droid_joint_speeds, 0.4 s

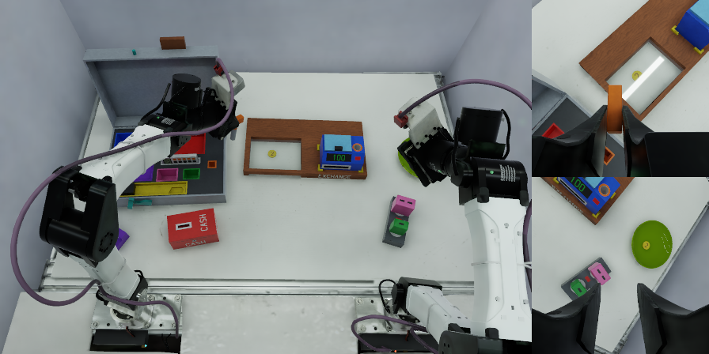R joints -6 58 70 -58 -16 -44, 263 -309 296, 69 20 -69, 57 -75 35, 36. L joints -20 96 69 -5 23 13, 428 92 204, 60 -63 -49, -72 -69 0, 14. Camera -166 6 976, 49 0 -87, 1 -100 0

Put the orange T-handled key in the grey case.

[0.00, 0.00, 0.00, 0.00, 0.00, 0.00, 0.58, 0.13, -0.19, -0.45, 0.20, -0.08, 0.00, 1.00]
